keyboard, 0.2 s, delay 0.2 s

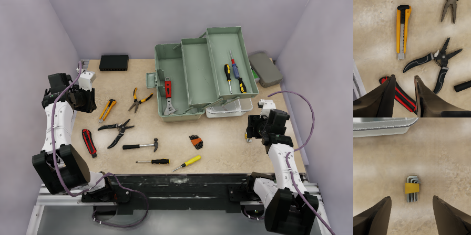R 353 866 421, 0 70 71, 100 0 1, 56. L -366 788 495, 16 77 61, 97 0 -26, 28. Camera 972, 0 88 48, 100 0 0

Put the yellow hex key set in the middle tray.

R> d2 f6
